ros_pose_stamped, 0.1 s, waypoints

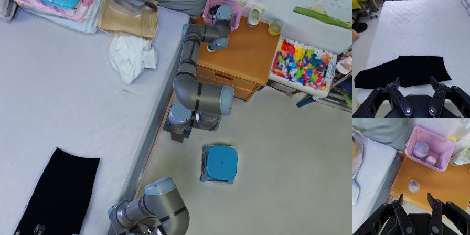R -35 -840 181, 7 -15 -99, -91 -42 0, 70. L 382 410 416, 48 0 -88, -1 -100 0, 88. Camera -100 10 1718, 7 -21 -98, -94 -33 0
right_pose: {position: {x: -0.0348, y: -0.8396, z: 0.1807}, orientation: {x: 0.840, y: -0.536, z: 0.071, w: 0.045}}
right_gripper: {position: 0.0699}
left_pose: {position: {x: 0.3815, y: 0.4096, z: 0.4158}, orientation: {x: 0.969, y: -0.004, z: 0.248, w: 0.002}}
left_gripper: {position: 0.0876}

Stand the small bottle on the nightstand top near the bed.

right_pose: {position: {x: -0.0356, y: -0.8371, z: 0.1976}, orientation: {x: 0.837, y: -0.540, z: 0.073, w: 0.048}}
right_gripper: {position: 0.0693}
